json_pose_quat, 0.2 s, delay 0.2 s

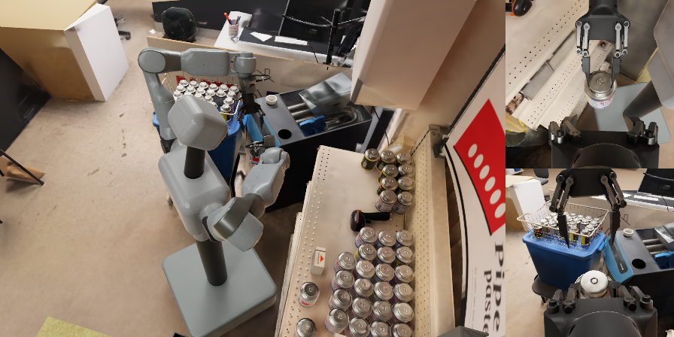R 304 54 164, 19 76 -62, 97 -26 -1, 44. L 320 126 189, -9 -44 -89, -98 21 0, 79. Camera -179 -770 1267, 29 53 -80, 87 -49 0
{"right": {"position": [0.304, 0.054, 0.164], "rotation": [0.269, -0.715, -0.547, -0.341], "gripper": 0.044}, "left": {"position": [0.320, 0.126, 0.189], "rotation": [0.180, 0.613, -0.756, 0.145], "gripper": 0.079}}

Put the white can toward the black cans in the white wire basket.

{"right": {"position": [0.306, 0.055, 0.168], "rotation": [0.269, -0.714, -0.547, -0.345], "gripper": 0.000}, "left": {"position": [0.321, 0.126, 0.190], "rotation": [0.180, 0.612, -0.756, 0.145]}}
